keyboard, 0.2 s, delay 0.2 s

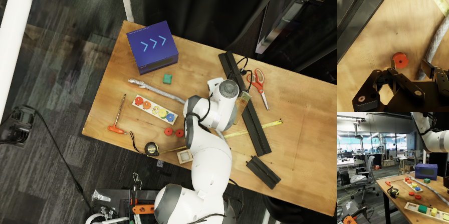R 210 1323 247, 2 100 -1, -49 0 -87, 56. Camera 1374, 0 99 17, 100 0 0

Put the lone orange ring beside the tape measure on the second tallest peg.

> f4 x1
